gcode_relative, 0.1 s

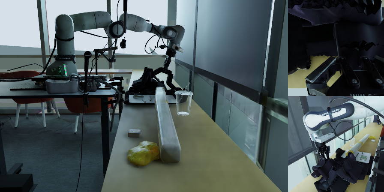R 667 253 167, -35 0 -94, 0 100 0, 31. Camera 512 -1566 365, 0 98 -22, 100 0 0

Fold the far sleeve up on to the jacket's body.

G91 G1 X-1.4 Y0.0 Z3.9 A-0.1 B-3.6 C0.1 S0.1
